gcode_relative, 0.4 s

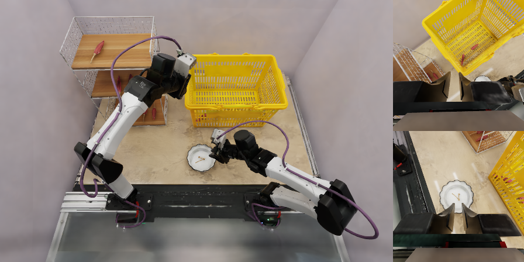R 188 -58 122, 33 81 -49, 93 -38 -1, 21. L 374 68 328, 68 -45 -58, -59 -81 -6, 22. Camera -162 17 957, 48 -1 -88, 0 -100 1

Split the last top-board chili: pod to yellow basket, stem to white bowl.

T1 G91 G1 X0.0 Y0.0 Z0.0 A0.0 B0.0 C0.0 S21.9
T2 G91 G1 X-17.9 Y48.8 Z27.0 A-2.3 B-3.1 C3.8 S21.8
